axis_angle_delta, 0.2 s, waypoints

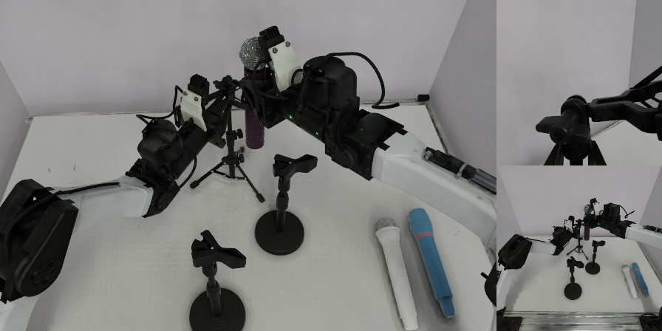R 471 -41 361, 81 55 -19, -57 82 -2, 45. L 531 17 270, 78 -59 19, -61 -80 1, 22. Camera -125 -1 861, 63 -2 -78, -5 -100 0

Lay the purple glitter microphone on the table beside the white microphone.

right position: -0.8 -0.9 5.2; rotation: 0.68 0.02 -0.74 0.2; gripper: 0.2
left position: 0.3 -0.1 -3.4; rotation: 0.67 0.74 0.00 6.0; gripper: 0.0
